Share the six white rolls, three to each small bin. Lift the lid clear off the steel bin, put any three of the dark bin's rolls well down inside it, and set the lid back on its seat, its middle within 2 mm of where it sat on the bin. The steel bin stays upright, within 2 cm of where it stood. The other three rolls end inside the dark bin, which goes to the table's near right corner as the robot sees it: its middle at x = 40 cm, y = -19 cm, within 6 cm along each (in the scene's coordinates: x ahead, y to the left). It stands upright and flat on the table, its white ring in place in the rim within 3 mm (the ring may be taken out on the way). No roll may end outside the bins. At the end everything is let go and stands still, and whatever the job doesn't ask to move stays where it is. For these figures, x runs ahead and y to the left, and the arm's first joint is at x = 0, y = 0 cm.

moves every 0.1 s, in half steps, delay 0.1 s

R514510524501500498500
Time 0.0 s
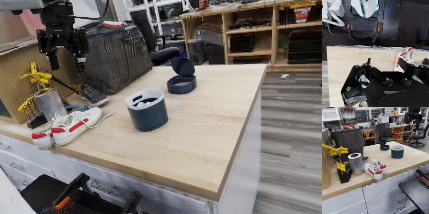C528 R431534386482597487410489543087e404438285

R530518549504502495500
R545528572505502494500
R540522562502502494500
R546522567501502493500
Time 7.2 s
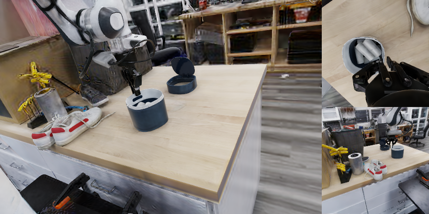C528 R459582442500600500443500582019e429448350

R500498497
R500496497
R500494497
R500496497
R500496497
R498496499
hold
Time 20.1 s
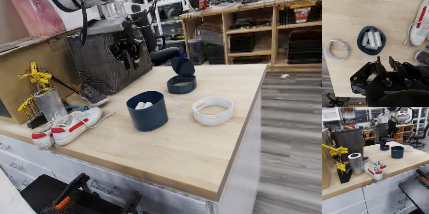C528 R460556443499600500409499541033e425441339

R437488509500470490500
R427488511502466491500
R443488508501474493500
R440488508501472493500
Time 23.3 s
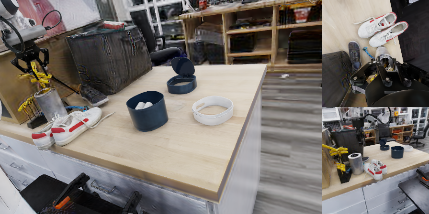C528 R367550456502600505424505436033e407444346

R455492533498480493500
R463492534498482493500
R468492531498484493500
R475492531499488494500
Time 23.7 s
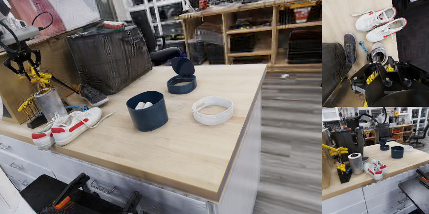C528 R359550457502600505431505428033e406447350

R482492529499490494500
R486492527499492494500
R487492526499492494500
R488492524499492494500
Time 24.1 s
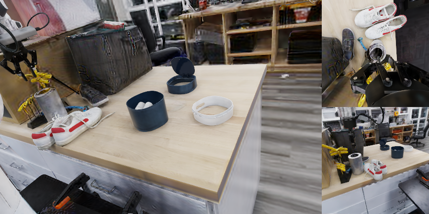C528 R354549458502600505434505425033e405448352

R488492524499492494500
R494494523501494493500
R500494523501498493500
R504494521499498494500
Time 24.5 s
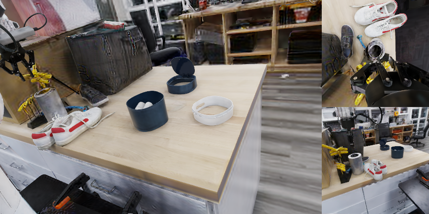C528 R352549459502600506437506422033e404449353

R507494521499500494500
R507492521499500494500
R507492521499500494500
R505494519
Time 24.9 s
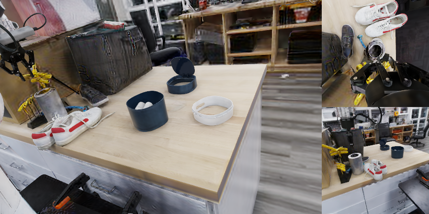C528 R352549459503600506438506422033e404449353

R503496515
R501498508
hold
hold
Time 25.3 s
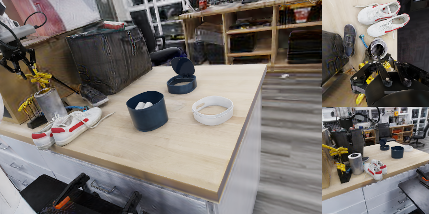C528 R352549462504600505438507422033e404451355

hold
R501498496
R502500497
R502500497
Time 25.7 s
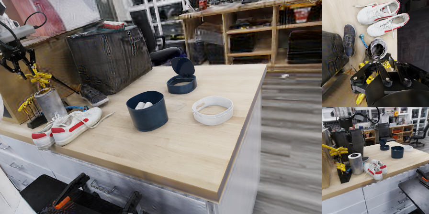C528 R352549462504600505438507422033e404451356

R502500497
R502500497
R502500497
R502500497
R503520490
R502540484500496500500
R502560481500494500500
R499570482503492500500
R497554490504494501500
R498550493503494502500
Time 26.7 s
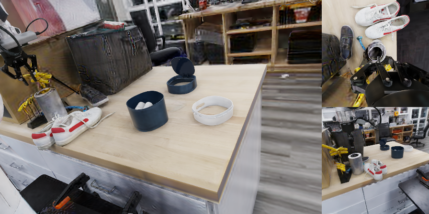C528 R353556459505600504439506421033e404451356

R498544496503496502500
R498540499505496504500
R499540502505496504500
R499536504
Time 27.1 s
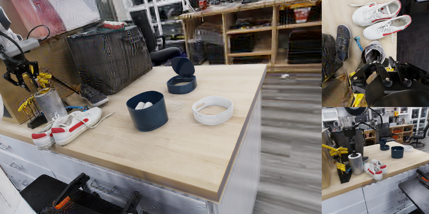C528 R352561457505600504441506420033e404452357

R499532504
R499524507
R499522507
R500522510
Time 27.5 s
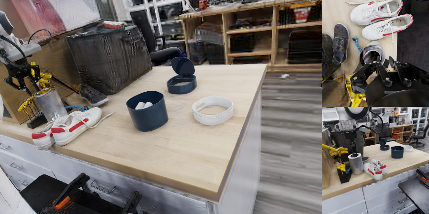C528 R352565456505600504441506419033e404452358

R500526510
R500524510
R501520508
R499514507
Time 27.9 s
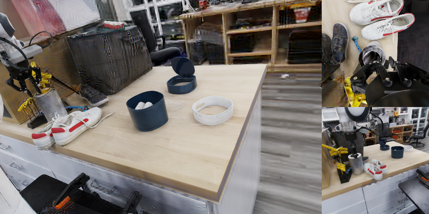C528 R352567456505600503442506419033e404453358

R499510507
R498508509
R498508509
R501506506
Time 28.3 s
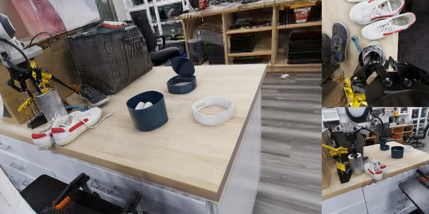C528 R352568457504600504442506419033e404453359

R500506503
hold
hold
hold
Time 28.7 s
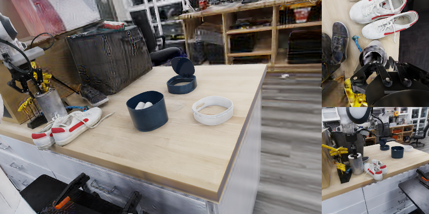C528 R353569457504600505441507419033e404453359

hold
hold
hold
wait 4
R500498500500500500466
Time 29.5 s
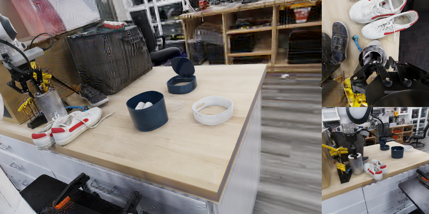C528 R352569457504600506442507419033e404453359

R500498500500500500466
R500498500500500500469
R500498500500500500478
R500498500500500500480
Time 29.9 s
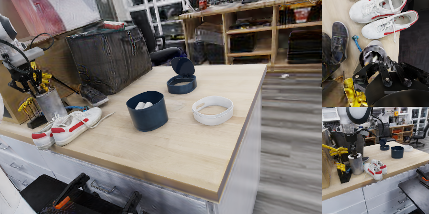C528 R352569457504600506442507419019e404453359

R500498500500500500480
R500498500500500500480
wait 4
R500478500
R500458500
R514436488
R530422475
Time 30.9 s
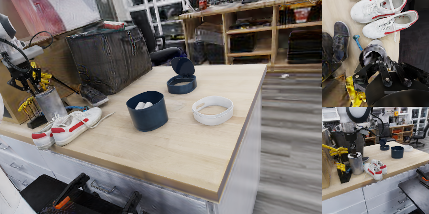C528 R352566458504600507441508419019e404452357

R553442453
R570468435494500501490
R580496418492498501490
R562508429493498502490
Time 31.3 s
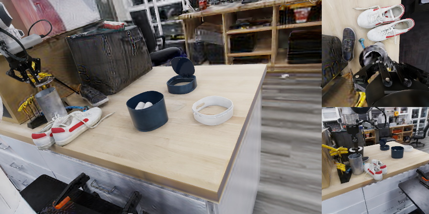C528 R359557456506599508440510420019e406447351

R559510429495496503490
R559510429498496506490
R567510426498496506490
R554506438498496506490
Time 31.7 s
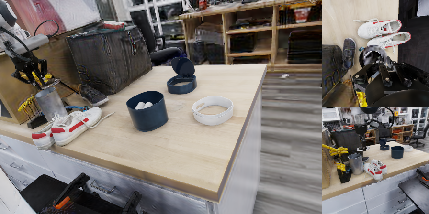C528 R369559448507600506440509420019e408443344

R557504438499496504490
R560504438501496506490
R568506431501496506490
R556506442
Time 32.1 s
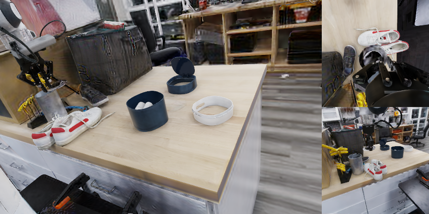C528 R379560441506600506441508420019e409440337

R560504441
R563504440
R571506434
R555504447
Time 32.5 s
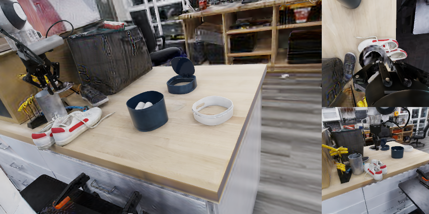C528 R388561433506600505441508420019e409437329

R559504445
R561504443
R570506438
R556504450
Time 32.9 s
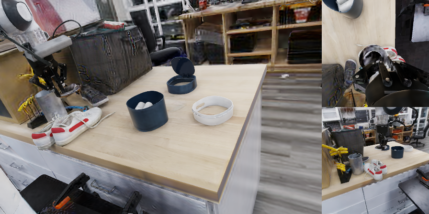C528 R398562426506600505441508420019e410436322

R557504448
R559504445
R569506440
R554504451
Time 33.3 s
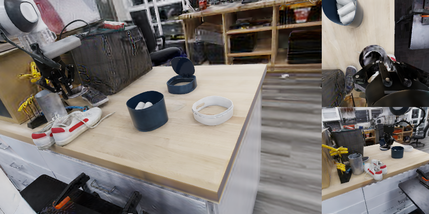C528 R407563420506600505441507420019e410435316

R558504449
R560506448
R569508442
R555506454
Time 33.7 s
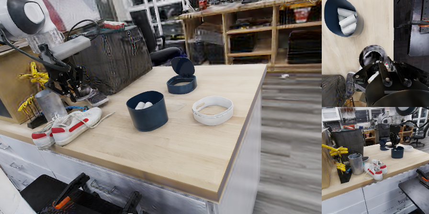C528 R417564413506600505441507420019e410434310

R556510452
R557516451
R562522447
R566534446
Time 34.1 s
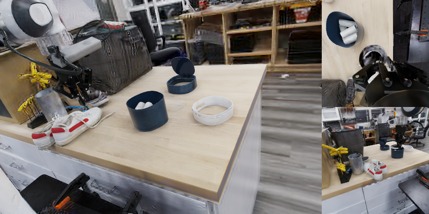C528 R426566406506600505441507420019e410434306

R566544446
R560546451
R556558455
R554568461
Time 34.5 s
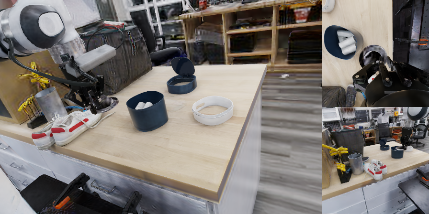C528 R435571398505600505440507420019e411434306

R551576464
R549586467
R549594470
R547596473
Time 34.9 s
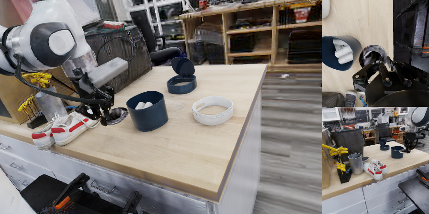C528 R442581393504600507440508420019e414434311

R536578480
R534572483
R530564488
R529558490
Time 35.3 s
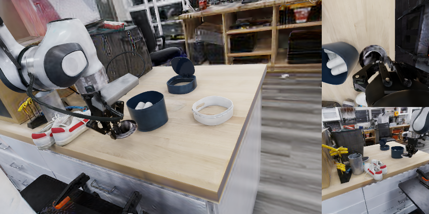C528 R446591389504600506440508420019e420436322

R527554491
R525548492
R521536496
R518530499
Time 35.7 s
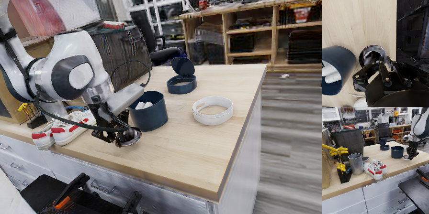C528 R448598387504600506440507420019e424438330

R517528504
R516528505
R516530505
R515530504
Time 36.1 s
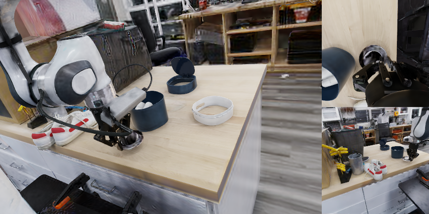C528 R449600387504600506440508420019e426439333

R513526506
R513522506
R513516506
R512512504
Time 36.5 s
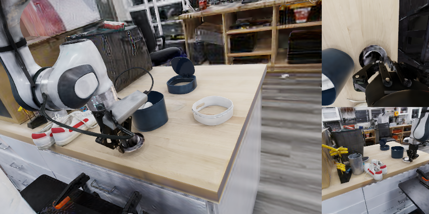C528 R449603387504600506440507420019e427441336

R512510504
R512508504
R509508505
R508506503
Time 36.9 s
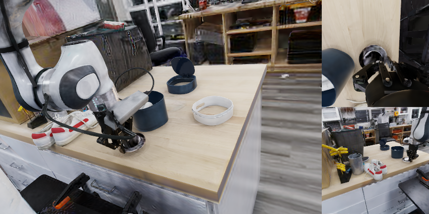C528 R450603387504600506441507420019e428441337

R504504501
hold
hold
hold
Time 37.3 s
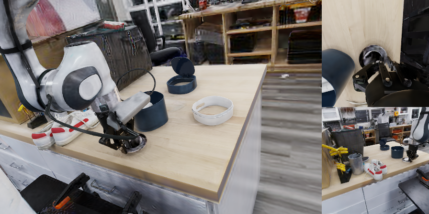C528 R451604388504600506442507419019e428442338

R498498499500500500515
R497498500500500500515
R498498499500500500515
R498498499500502500508
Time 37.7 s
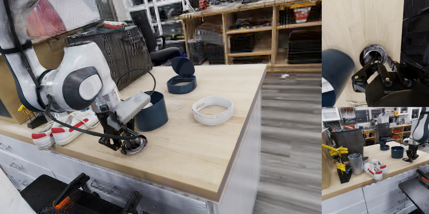C528 R451604388504600506442507419029e428442338

hold
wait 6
R497468500
R499438502
R499396504
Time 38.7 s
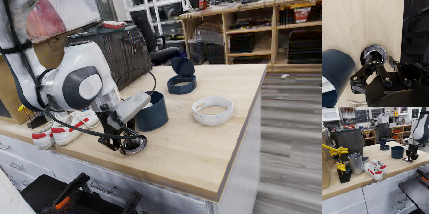C528 R451603388505600506441508419034e427441336

R499364507
R501350511499502502500
R502348514499504502500
R504372521500512503500
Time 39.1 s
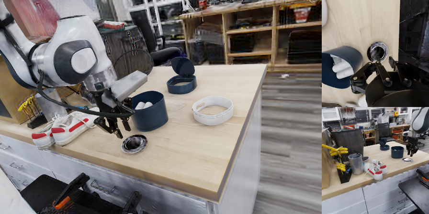C528 R452587391505600506440508420034e420436321

R506396528499520504500
R508428537498530506507
R511452544495536506507
R514472552495540506507
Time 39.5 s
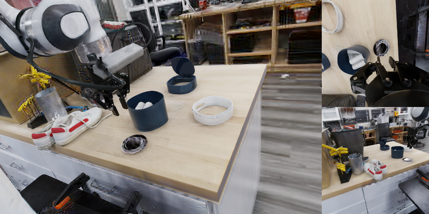C528 R455571395506600507433509426036e414434307

R515484558494544508500
R517496565494548508500
R519504569493550509500
R519510572493552509500
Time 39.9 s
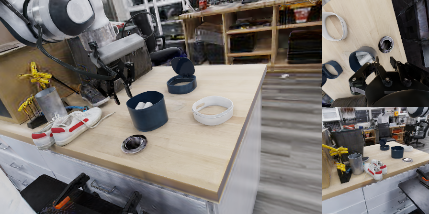C528 R458567402506600506418509443041e415434310

R521514573493552509500
R521514576493552509500
R521514576493552509500
R521514576493552509500
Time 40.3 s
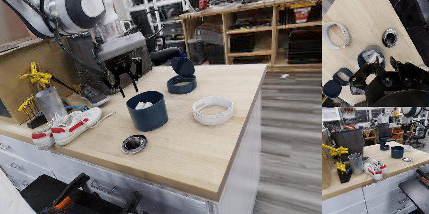C528 R462566412505600505406507467041e419435319

R521514576493552509500
R521514570494550508500
R516514564494544508500
R513514554494536508500
